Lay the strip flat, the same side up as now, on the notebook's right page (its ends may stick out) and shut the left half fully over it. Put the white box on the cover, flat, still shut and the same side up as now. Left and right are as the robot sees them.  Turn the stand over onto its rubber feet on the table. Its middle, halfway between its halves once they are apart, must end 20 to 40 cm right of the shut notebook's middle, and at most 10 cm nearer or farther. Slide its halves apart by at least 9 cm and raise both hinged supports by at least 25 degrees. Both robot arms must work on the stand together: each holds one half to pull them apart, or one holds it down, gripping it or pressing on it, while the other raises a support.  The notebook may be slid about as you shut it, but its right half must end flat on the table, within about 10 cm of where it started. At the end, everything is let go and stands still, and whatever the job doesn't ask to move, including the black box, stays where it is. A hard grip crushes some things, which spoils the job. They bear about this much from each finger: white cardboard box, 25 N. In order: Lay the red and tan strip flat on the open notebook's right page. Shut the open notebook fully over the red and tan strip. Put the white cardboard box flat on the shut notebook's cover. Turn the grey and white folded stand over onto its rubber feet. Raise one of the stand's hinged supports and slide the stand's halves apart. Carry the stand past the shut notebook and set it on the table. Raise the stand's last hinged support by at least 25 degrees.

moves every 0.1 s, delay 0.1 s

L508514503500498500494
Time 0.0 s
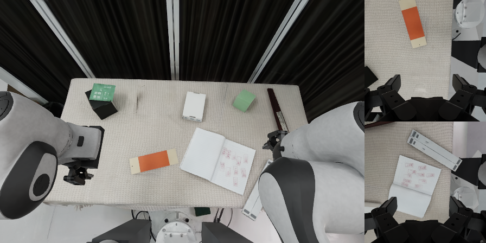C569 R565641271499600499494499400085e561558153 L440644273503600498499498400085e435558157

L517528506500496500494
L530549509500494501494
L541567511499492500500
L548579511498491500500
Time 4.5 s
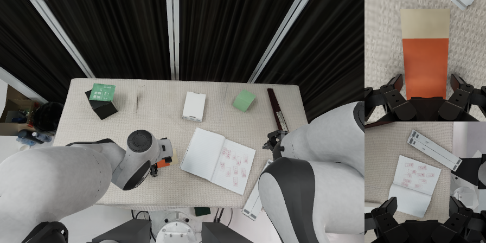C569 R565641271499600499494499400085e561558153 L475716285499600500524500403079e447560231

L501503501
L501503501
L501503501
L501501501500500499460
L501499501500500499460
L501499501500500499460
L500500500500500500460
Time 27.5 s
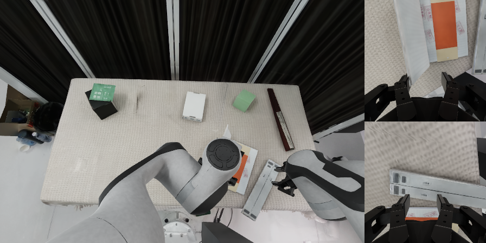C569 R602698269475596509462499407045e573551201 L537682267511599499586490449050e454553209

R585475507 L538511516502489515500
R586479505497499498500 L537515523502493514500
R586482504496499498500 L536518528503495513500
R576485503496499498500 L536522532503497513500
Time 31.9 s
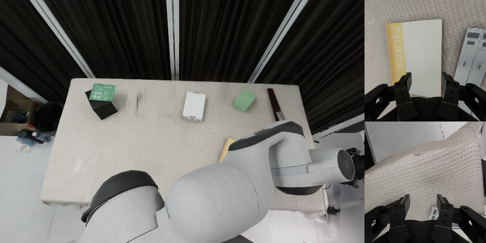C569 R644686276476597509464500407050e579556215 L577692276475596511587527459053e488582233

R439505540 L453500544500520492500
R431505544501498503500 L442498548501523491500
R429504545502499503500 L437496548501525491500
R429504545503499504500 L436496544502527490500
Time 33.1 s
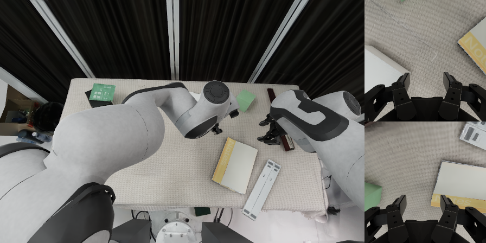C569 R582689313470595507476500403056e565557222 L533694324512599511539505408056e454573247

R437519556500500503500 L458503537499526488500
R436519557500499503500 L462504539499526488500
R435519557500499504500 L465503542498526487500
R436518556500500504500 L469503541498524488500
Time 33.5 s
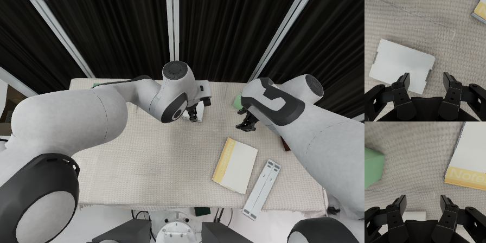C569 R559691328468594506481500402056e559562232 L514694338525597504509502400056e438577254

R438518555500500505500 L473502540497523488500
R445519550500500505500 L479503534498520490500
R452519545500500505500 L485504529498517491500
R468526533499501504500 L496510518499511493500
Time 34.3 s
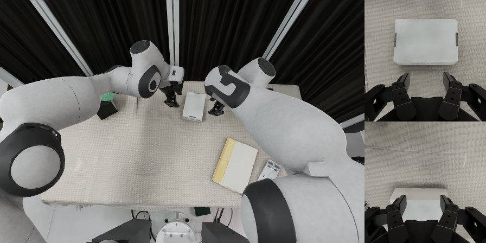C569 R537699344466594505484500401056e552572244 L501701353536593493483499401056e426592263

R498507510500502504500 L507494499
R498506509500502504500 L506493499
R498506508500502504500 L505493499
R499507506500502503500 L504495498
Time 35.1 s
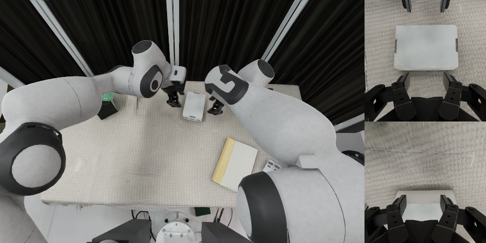C569 R537702347464593507481500402056e551575247 L504700353538592493483499402056e426593264

R499497499 L497500499
R499497498 L498500499
R499498498
R499498497
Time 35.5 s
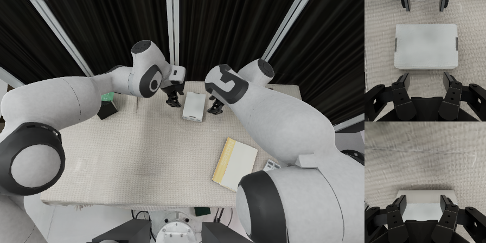C569 R537702347464593507482500402056e551575247 L503700353538592493483499401056e425593264

R500498498
R500498498
R500498498
R500498498
R500498498
R500498498
R500498498
R500506498 L498508499
R500513498 L498515500501501501500
R500521498 L498523501
R500527499 L499529504
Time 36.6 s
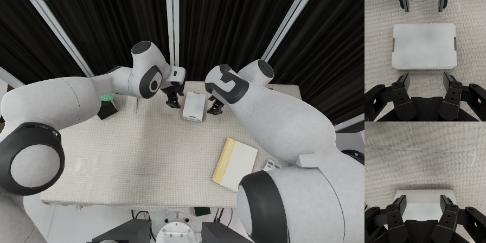C569 R536702347463593506482499402056e551576248 L503701352537592492482499402056e425593264

R501532502 L500532506
R502533504 L502532508
R502529506 L504527509
R502522507 L504519510
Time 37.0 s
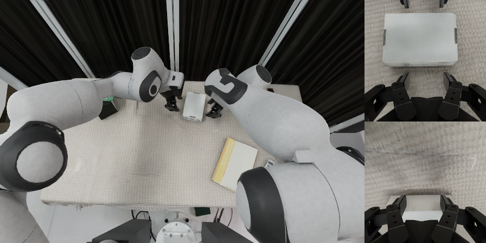C569 R536708345462592505482498402056e552577249 L502708351537592491481498402056e425596265

R502515509 L504512511
R499510511 L507507511503500501500
R496508512 L510505511503500501500
R497508511 L509505511503500501500
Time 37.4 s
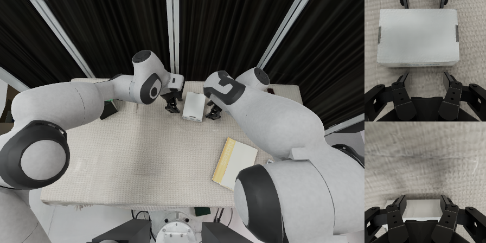C569 R536710344462592505483498402056e551578250 L502710350538592491481498402056e425597266

R495509511 L511504511503499501500
R494510510 L511504511503499501500
R496510510 L509504512502499501500
R495510510501502498500 L510504511502498502500
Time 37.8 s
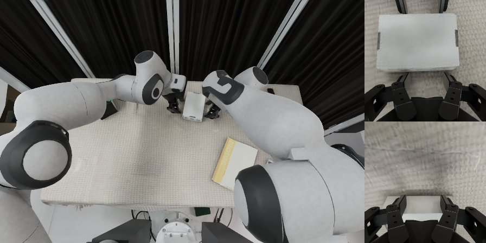C569 R534709345461592505483498401056e551578250 L504710350538592491480498402056e426597266

R494510511501502498500 L511504511502498502500
R493510511501502498500 L511505510502498502500
R493510510501502498500 L511505510502498501500
R493510510 L510504509502498501500
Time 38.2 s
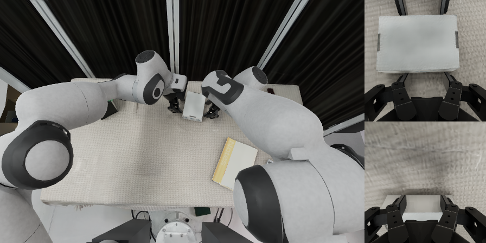C569 R533709345461592505483498401056e551579250 L505710350537592491480499402056e426597266

R493510510 L510504509502498501500
R493510510 L510504509502498501500
R493510510 L510504509502498501500
R493510508 L510504508
R493509505 L509504506
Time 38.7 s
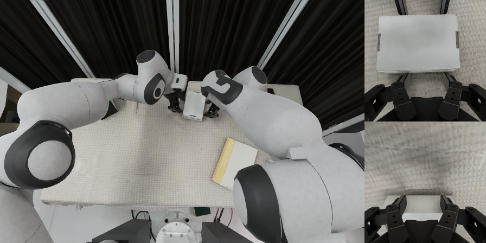C569 R534710347462592506483500402056e551579251 L505710351537593492481499402056e427598266

R493507502 L509504503
R493504501 L508503501
R493503500 L508503499
R493502499 L508503499
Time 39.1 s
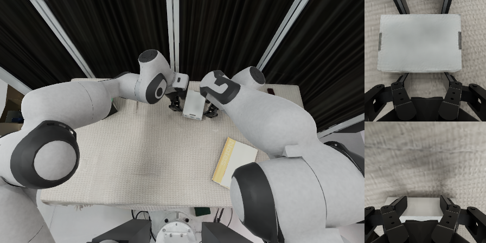C569 R533711348463593507482500402056e550580252 L505710353535593494481500402056e429598267

R493502499 L508503499
R493502499 L508503499
R493502499 L508503499
R493502499 L508503499
R493502499 L508503499
R493502499 L508503499
R493502499 L508503499
R493502499 L508503499
R491497499 L508498498
R489492498 L509493497
R488482497 L510483496
R487472496 L512473494
R489464492 L515465490
R490457487 L518460485
R495460477 L523464476497500498500
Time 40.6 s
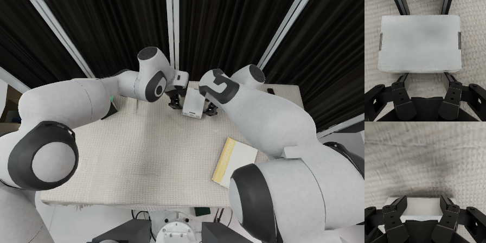C569 R533708350464593509481502402056e550579251 L505706354534594496481502402056e429596266

R498464468497500501500 L526471467496501497500
R503472456496500501500 L531481456496502497500
R507477449496500501500 L534489449495502496500
R510480444497500501500 L538493443495502496500
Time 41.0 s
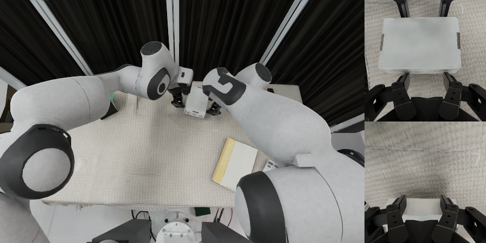C569 R537703346464593510479502402056e551575247 L509699351533594496480502402056e430591263

R513481441498500501500 L540494440496501495500
R515480440 L542494438497501495500
R515479440500500503500 L542493437497501496500
R514478440500500504500 L541492438497501496500
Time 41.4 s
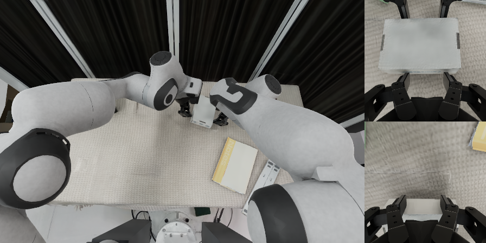C569 R545704333467594508476500403056e554569241 L517699339533594494477502403056e432587261

R513478441501500504500 L539492438497502497500
R512478442501501504500 L538492439497501497500
R511478442502501504500 L537493439497501497500
R511479442502501505500 L537493439497501497500
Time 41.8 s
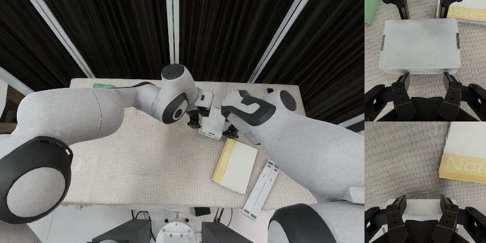C569 R555704318468594508473499404056e558563233 L528699325533594492473502404056e436582257

R511479443502500505500 L536494438497501497500
R511480443502500505500 L536494439497501497500
R510480444502500505500 L536494439497501497500
R509480444502501505500 L535494439497501497500
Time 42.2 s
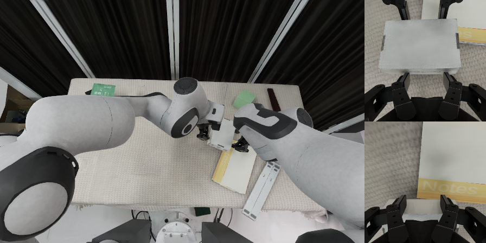C569 R563703306468594509470499404056e561559226 L536698314533594492471502404056e439579255

R508480445502501505500 L534494440497501498500
R508480446502500505500 L533494440497501498500
R507480446502500505500 L532495441497501498500
R505481450503500505500 L530495444497501498500
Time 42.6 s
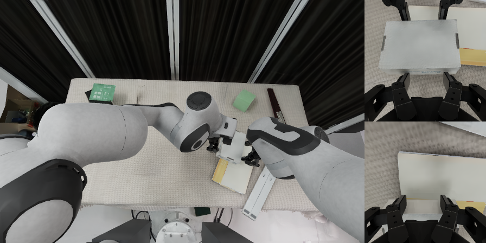C569 R573703291468594510467499406056e565555218 L546698299533594490467502405056e445576252

R502482454503500505500 L527496447497500498500
R497486462503499505500 L521500455497500498500
R493490469502498505500 L517504461496499498500
R487495478502498505500 L511509470496499498500
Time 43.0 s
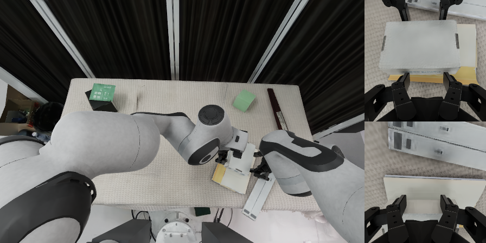C569 R579703281469594511465499406056e567553212 L552698290533594490465502406056e449574250

R483500485502498505500 L507514476497498498500
R481502490502497505500 L505517482497498498500
R480505493502497504500 L504519484496498498500
R481508494501497504500 L505519485496498498500
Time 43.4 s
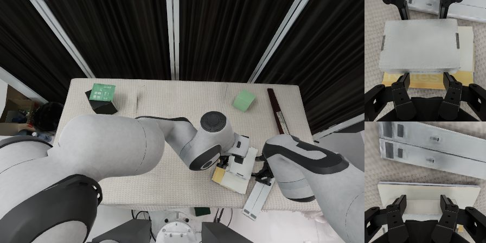C569 R580705278468594512464500407056e567553212 L553701287533594490465503406056e451575250

R481510495500497504500 L506519486496498498500
R481509496500497504500 L506517486496498498500
R481507498500497504500 L507514488497498498500
R484504499500497504500 L504512493497498498500
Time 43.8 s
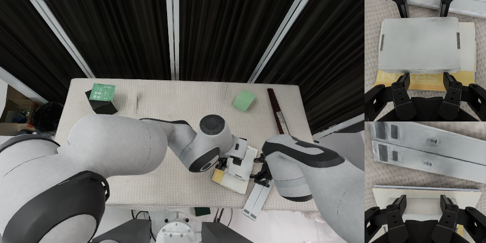C569 R580708277468594513465500407056e567554215 L553705286533594489465501406056e452576251

R487503500500497503500 L502511497497499497500
R492502498500498503500 L498508498497499497500
R496501496500498503500 L494506499497499498500
R499500494500498504500 L492503500498500498500
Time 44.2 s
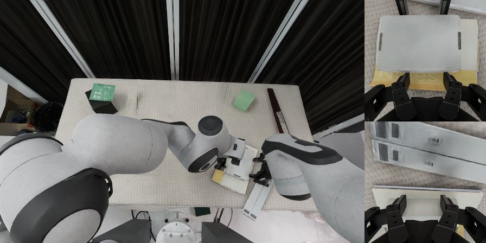C569 R580709278468594513465501406056e567554216 L552707287533594489466501406056e453578252

R502500492500498504500 L488501501
R504499491500498504500 L487500502
R506498489500498503500 L485499502
R506499488500497503500 L485499501
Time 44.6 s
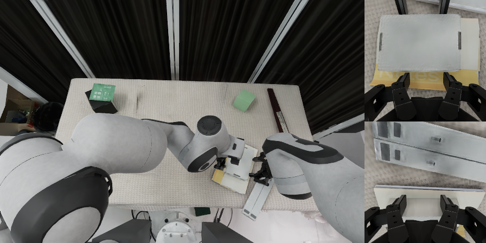C569 R580708278467594513464501407056e567555217 L552708287534594489466501406056e452578252

R504499488500497503500 L486499500
R503500488500497503500 L487500498
R502500488499497503500 L487500497
R502500488499497503500 L488501497
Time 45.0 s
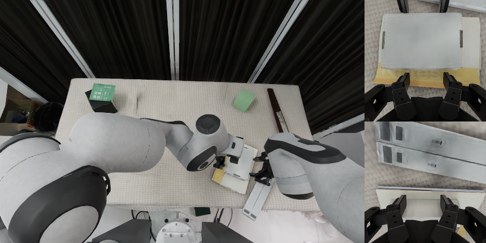C569 R581708279467593514464501407056e567555217 L551707288534593490466502406056e451578253

R502500488499497502500 L488501497
R503500488500497502500 L491501497
R502500490 L495500497
R500500492 L500499498
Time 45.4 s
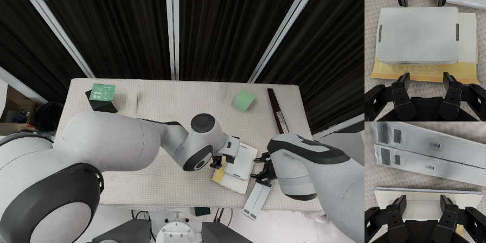C569 R581708277465593513465500406056e568555216 L548708288535593488466500406056e449578253

R498499495 L502499499
R497498498 L502499500
R497497500
R498497501
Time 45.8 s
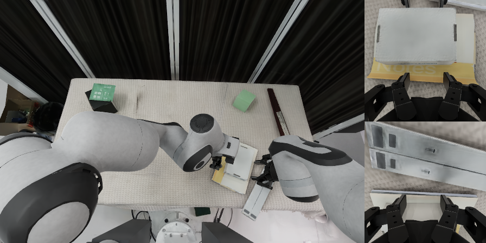C569 R582709275464593512467499406056e568554216 L548707287535593487466500406056e449577253

R498497501
R498497501
R498497501
R498497501
R498497501
R498498500
R498499500
L500500502
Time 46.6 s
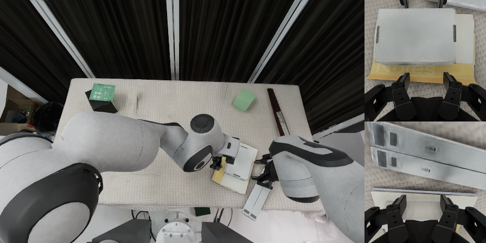C569 R581708275464592513467500406056e568554215 L548708287535593487466500406056e449577253

L500499502
L500499502
L500498502
hold
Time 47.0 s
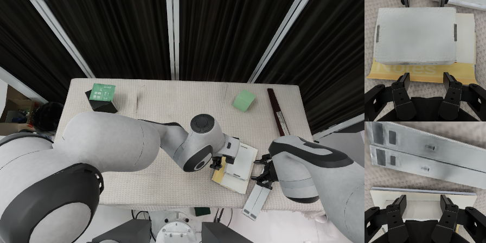C569 R581708275464592513467500406056e568554215 L548707287535593487466500406056e449577253

hold
hold
hold
hold
hold
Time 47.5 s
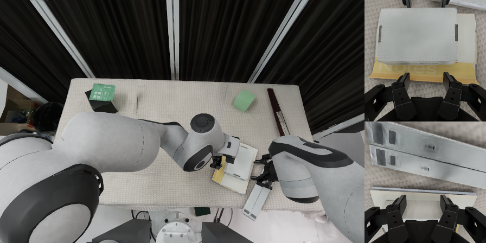C569 R581708275464592513467500406056e568554215 L548707287535593488466500406056e449577253

R501487501499500499529 L500487499499500500522
R501473501500500499529 L500474499499500500522
R509462504501499501529 L504458497499497501521
R516455506504499504516 L506446495499494502510
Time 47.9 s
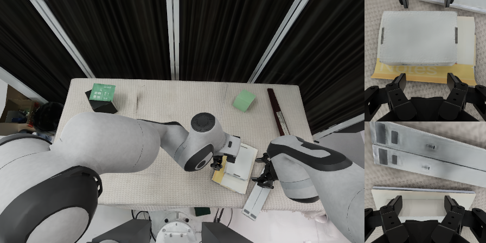C569 R581705276466593510467498405076e569553212 L549704287535593488467500405073e449576251

R535458510506497508500 L514455492499487505500
R552464513507496511500 L520469488498479508500
R569470519508494513500 L532485482497471510500
R579475524508492513500 L543495478496465512500
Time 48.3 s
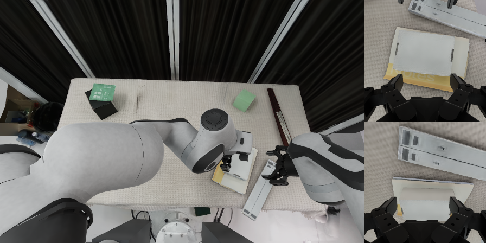C569 R589693280459590515469501405085e571551204 L555692286533594492482498402078e452569242

R585480526507490512500 L549501477495461513500
R586487528506489512500 L552502479496460513500
R586492529505488512500 L551504482496460514500
R585495531506488512500 L548506487497460515500
